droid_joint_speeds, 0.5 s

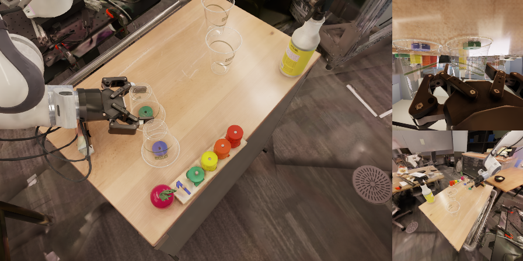R joints -24 35 -6 -118 84 107 -150, 582 -77 51, 50 79 -36, -84 54 0, 87. Camera 897 -267 601, -30 34 -89, 74 67 1

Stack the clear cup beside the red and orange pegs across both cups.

[-0.05, -0.05, -0.02, -0.02, -0.06, -0.04, 0.02, 0.00]
